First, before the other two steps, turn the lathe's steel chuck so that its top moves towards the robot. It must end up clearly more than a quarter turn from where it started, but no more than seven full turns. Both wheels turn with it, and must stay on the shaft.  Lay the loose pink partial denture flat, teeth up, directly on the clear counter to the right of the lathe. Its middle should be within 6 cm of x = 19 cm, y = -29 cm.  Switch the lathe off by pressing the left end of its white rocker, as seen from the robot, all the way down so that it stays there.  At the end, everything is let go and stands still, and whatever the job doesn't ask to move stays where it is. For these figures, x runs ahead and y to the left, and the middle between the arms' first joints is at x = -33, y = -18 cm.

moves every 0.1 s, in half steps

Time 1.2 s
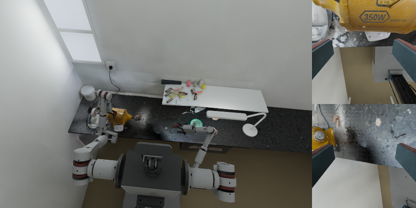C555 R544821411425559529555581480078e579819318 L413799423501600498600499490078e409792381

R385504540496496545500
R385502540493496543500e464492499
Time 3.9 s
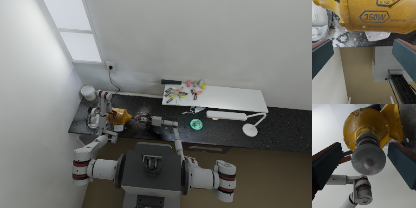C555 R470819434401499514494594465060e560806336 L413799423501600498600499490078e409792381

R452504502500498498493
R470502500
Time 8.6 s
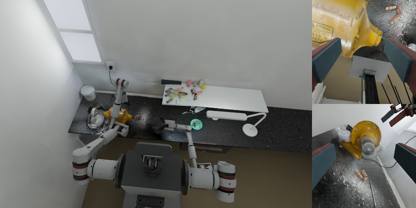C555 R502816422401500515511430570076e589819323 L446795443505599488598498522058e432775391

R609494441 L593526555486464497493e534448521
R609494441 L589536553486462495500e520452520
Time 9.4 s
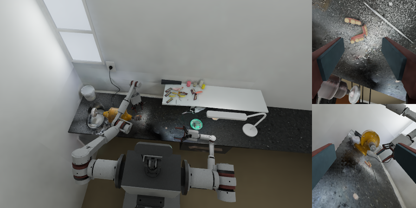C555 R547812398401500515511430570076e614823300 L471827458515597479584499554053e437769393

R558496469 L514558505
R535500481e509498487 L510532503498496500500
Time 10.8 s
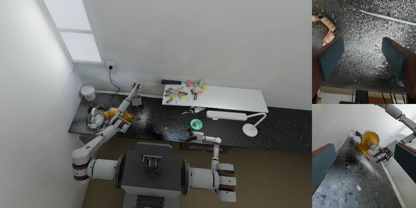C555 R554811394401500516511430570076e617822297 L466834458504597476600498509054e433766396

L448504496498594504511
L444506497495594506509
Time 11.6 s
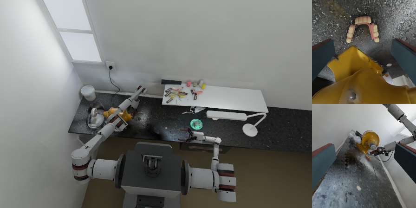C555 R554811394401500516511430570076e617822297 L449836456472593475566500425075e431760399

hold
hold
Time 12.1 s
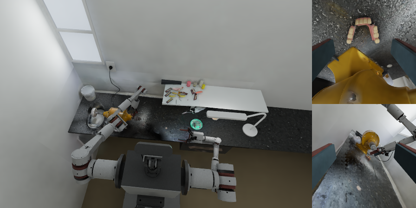C555 R554811394401500516511430570076e617822297 L448837456472593476565500424075e429762399

L481536484
L481540484
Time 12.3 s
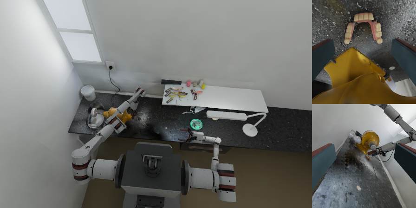C555 R554811394401500516511430570076e617822297 L446841454472593476566500424075e427766398

L487532489
L494520495
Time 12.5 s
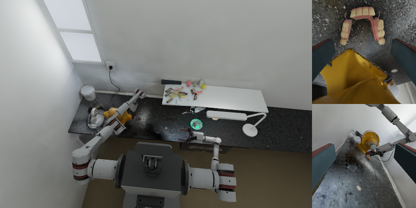C555 R554811394401500516511430570076e617822297 L445844453472593475566500425075e425768397

L498508496498500498479
L498500500500500498479
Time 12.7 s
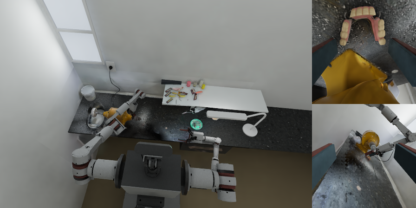C555 R554811394401500516511430570076e617822297 L444844453472593475566500425069e425768397

L498500500500500500485
L500502500500500500494
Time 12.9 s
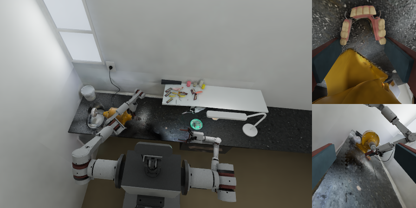C555 R554811394401500516511430570076e617822297 L444844453472593475566500424060e425768397

L500500500500500500494
L500500500500500500494
L500500500500500500504
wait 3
L513488509502498498500
L525474516506498496500
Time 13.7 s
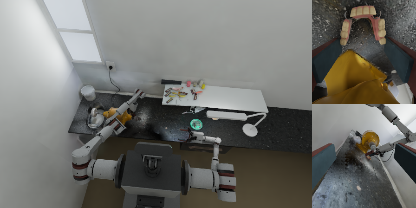C555 R554811394401500516511430570076e617822297 L446843454473593476566500425060e426767397

L564466517511480493500
L596466518515462491500
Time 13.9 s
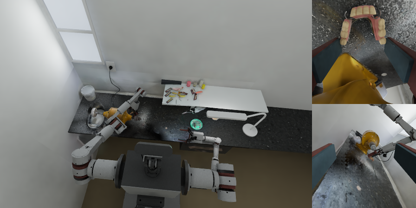C555 R554811394401500516511430570076e617822297 L454840455478595478574501433060e429766397

L615478509517452491500
L624490500517442493500
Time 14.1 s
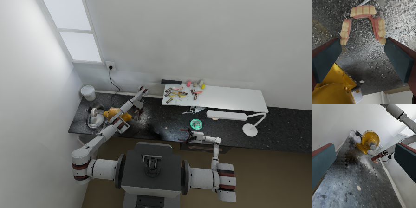C555 R554811394401500516511430570076e617822297 L467837457485597481587503450060e435764396

L626496496515438493500
L626494496515440493500
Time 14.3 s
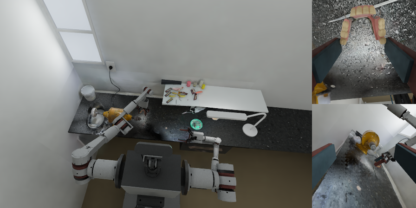C555 R554811394401500516511430570076e617822297 L480837457492599485596503473060e441764395

L623494482513434493500e539506483
L622496472509428493500e532516479
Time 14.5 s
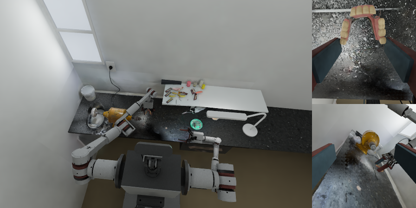C555 R554811394401500516511430570076e617822297 L494836454499599488600501501060e445765392

L602500447502420496500
L596500420495412492500
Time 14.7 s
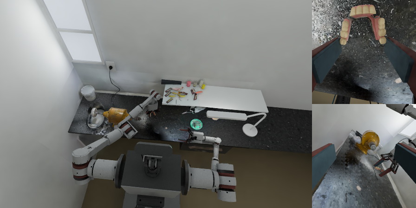C555 R554811394401500516511430570076e617822297 L505836448505599490594499534060e449770388

L591504410491410491500
L586504405487408491500e513572443
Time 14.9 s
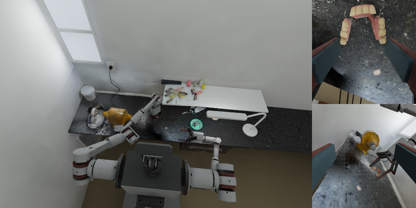C555 R554811394401500516511430570076e617822297 L515836439512599489575498566060e452778382

L600506420487412485500e499558458
L606510441488420481500
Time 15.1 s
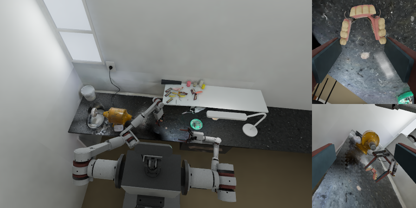C555 R554811394401500516511430570076e617822297 L525836431522597490548498588060e453783377

L603512463490432479500
L602514473492444479500e494526480
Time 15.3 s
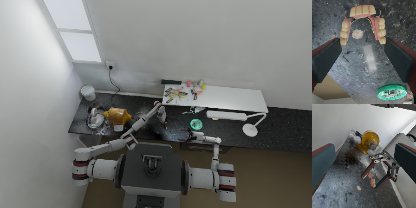C555 R554811394401500516511430570076e617822297 L537837428533594494524498597060e453787374

L573526482495464486500e491516491
L545540486498484496500
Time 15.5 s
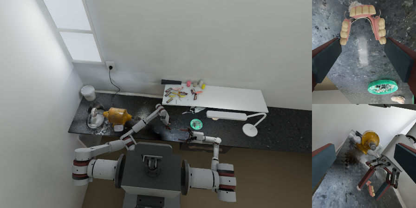C555 R554811394401500516511430570076e617822297 L544840427537593496514498599060e453789373

L523532492500494498500
L511522493e483498515
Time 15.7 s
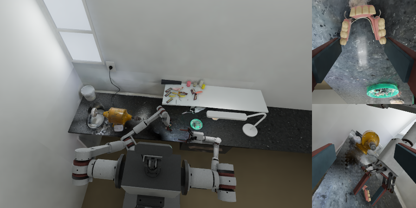C555 R554811394401500516511430570076e617822297 L546843426538593497512499599060e453789372

L506512498500500500519e482492520
L496502502500500502519
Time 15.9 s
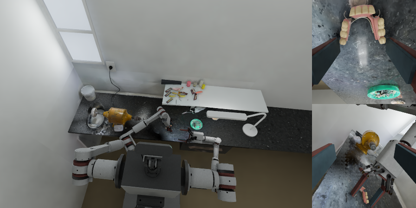C555 R554811394401500516511430570076e617822297 L547845426538592497512498599069e451789374

L500500500500500500515
hold
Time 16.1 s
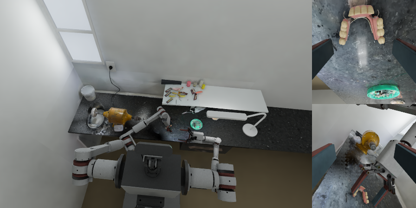C555 R554811394401500516511430570076e617822297 L547844426538592497512498599077e451789374

hold
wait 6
L492474499
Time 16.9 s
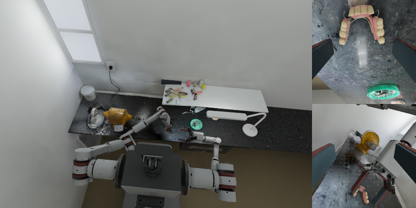C555 R554811394401500516511430570076e617822297 L547844425538592497512498599078e451789374

L484450497
L447448486501514510490e461480539
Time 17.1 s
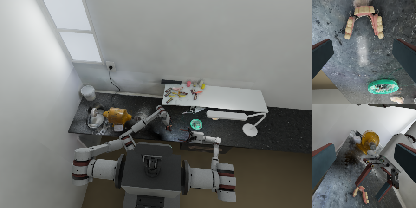C555 R554811394401500516511430570076e617822297 L544838424537593496515499599077e448788376

L409452473502528520490e444472553
L391466473502534526478
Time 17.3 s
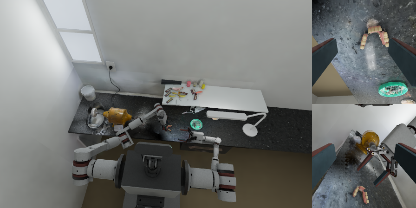C555 R554811394401500516511430570076e617822297 L536834422531595493522500597069e444786380

L389478467502538528484
L387486465502538528476
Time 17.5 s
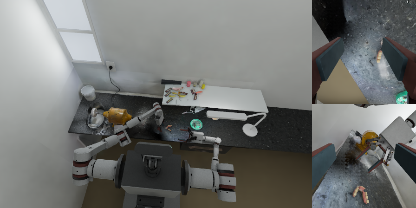C555 R554811394401500516511430570076e617822297 L521832417516598489540504592051e438784384

L387486465502538526485
L387488467502540528479
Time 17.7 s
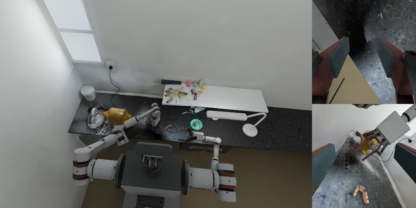C555 R554811394401500516511430570076e617822297 L508830412504599488553508585037e434784386

L385490469502542530487
L384492476503546532484
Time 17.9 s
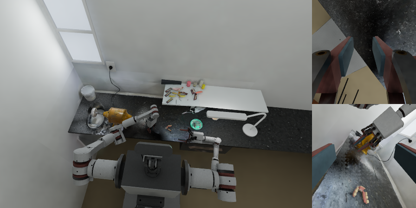C555 R554811394401500516511430570076e617822297 L496829409490599490565514574026e430783387

L380494482501548536490e476510498
L381494490501550538489e481518490
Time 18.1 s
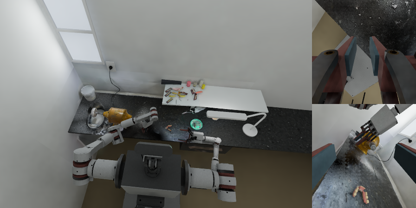C555 R554811394401500516511430570076e617822297 L482828408474596494576524560018e427784388

L385498491501552538493
L381500498501556540494
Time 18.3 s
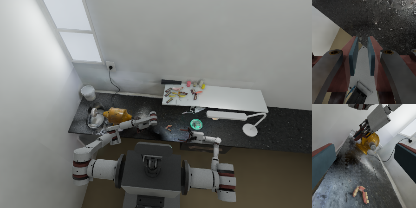C555 R554811394401500516511430570076e617822297 L470828406460592501583536543013e423785387

L378502504503558542500e463550465
L378502506503558542500e475602416
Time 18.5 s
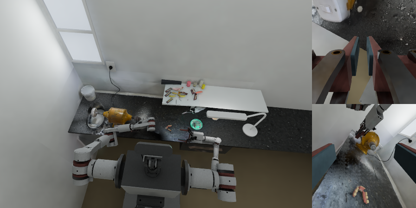C555 R554811394401500516511430570076e617822297 L456827409447583515584549525011e418791383

L383508496499556540500
L383510496499556540500
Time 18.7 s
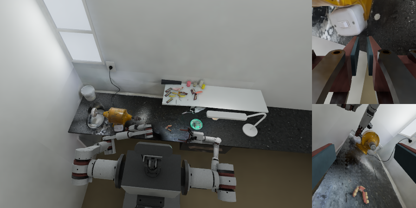C555 R554811394401500516511430570076e617822297 L443827409439574528578562506011e414802372

L381508496499556542500e425596368
L393508495501550538500e411576373
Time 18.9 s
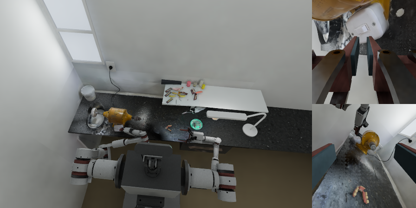C555 R554811394401500516511430570076e617822297 L431827409436564542567574491011e405811359

L401508492501546534500
L431506494500530522490
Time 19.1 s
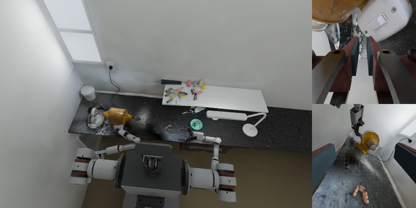C555 R554811394401500516511430570076e617822297 L421828409436557552557580482007e395815349

L460504497499516512490
L482502497499508506500e482508473
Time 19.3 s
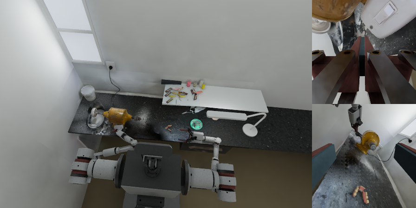C555 R554811394401500516511430570076e617822297 L418828409437554555553582479000e391816346

L494502497e499506484
hold
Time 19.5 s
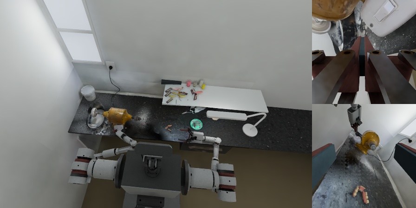C555 R554811394401500516511430570076e617822297 L418828409437554556552583478000e390817344

hold
hold
L505504508
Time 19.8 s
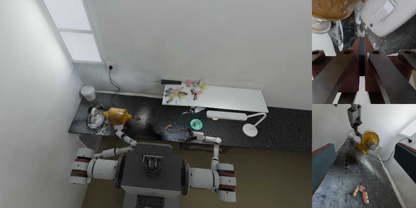C555 R554811394401500516511430570076e617822297 L418828409437554556552583478000e391817344

L509508515
L512510521e528516474
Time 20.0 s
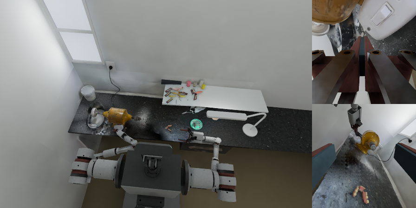C555 R554811394401500516511430570076e617822297 L419829411437554556552583478000e392817343

L512510523502498500500e535520465
L507516513
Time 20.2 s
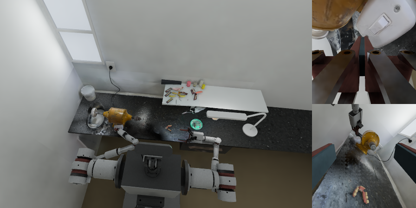C555 R554811394401500516511430570076e617822297 L420830413437554556552583479000e395819340

L503518512
L501512510e517514466
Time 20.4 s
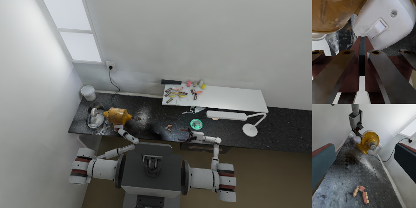C555 R554811394401500516511430570076e617822297 L420832415437554556552583480000e397820339

L498506504e524516456
L498506498
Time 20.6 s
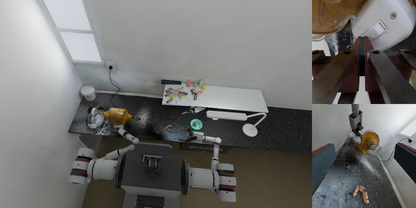C555 R554811394401500516511430570076e617822297 L420832415437554556553583480000e399821335

hold
hold
